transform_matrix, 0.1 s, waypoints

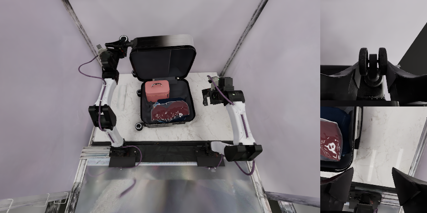R 274 -292 261, 59 9 -81, 20 -98 4, 83. L 561 249 494, 95 -15 26, -26 -2 96, 47. Camera -169 13 963, 50 3 -87, 0 -100 -3
right matrix: 0.786 0.195 0.587 0.274 0.180 -0.980 0.086 -0.292 0.592 0.038 -0.805 0.261; gripper: 0.083
left matrix: 0.142 -0.262 0.954 0.561 0.988 -0.023 -0.154 0.249 0.062 0.965 0.256 0.494; gripper: 0.047

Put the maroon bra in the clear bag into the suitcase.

right matrix: 0.750 0.259 0.608 0.271 0.203 -0.966 0.160 -0.292 0.629 0.003 -0.777 0.272; gripper: 0.084
left matrix: 0.143 -0.263 0.954 0.560 0.988 -0.025 -0.155 0.249 0.065 0.964 0.256 0.496; gripper: 0.037
